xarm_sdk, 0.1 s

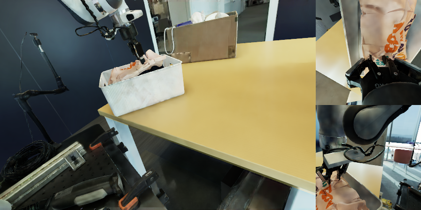R 627 316 193, 16 -5 -99, 22 98 -2, 41. Camera 290 -368 356, 41 77 -49, 80 -56 -22
arm.set_servo_cartesian([626.7, 316.2, 193.0, -179.1, 9.8, 167.7])
arm.set_gripper_position(394)

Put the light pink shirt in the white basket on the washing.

arm.set_servo_cartesian([626.1, 322.3, 185.3, -179.0, 10.5, 166.6])
arm.set_gripper_position(10)
